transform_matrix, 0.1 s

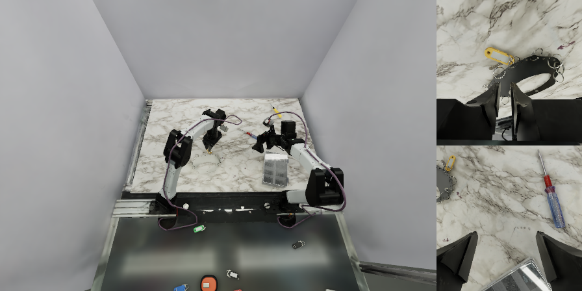R 322 -187 120, 51 64 -57, 67 -71 -20, 84. L 326 96 59, -1 -1 -100, -62 -78 1, 13. Camera -169 50 952, 50 -1 -87, -1 -100 0
right matrix: 0.533 0.675 0.511 0.322 0.282 -0.711 0.645 -0.187 0.798 -0.199 -0.569 0.120; gripper: 0.084
left matrix: 0.784 -0.620 -0.009 0.326 -0.620 -0.784 -0.005 0.096 -0.004 0.010 -1.000 0.059; gripper: 0.013

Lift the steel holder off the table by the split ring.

right matrix: 0.532 0.675 0.511 0.322 0.282 -0.711 0.645 -0.187 0.798 -0.199 -0.568 0.120
left matrix: 0.790 -0.613 -0.008 0.325 -0.613 -0.790 -0.003 0.096 -0.004 0.007 -1.000 0.057
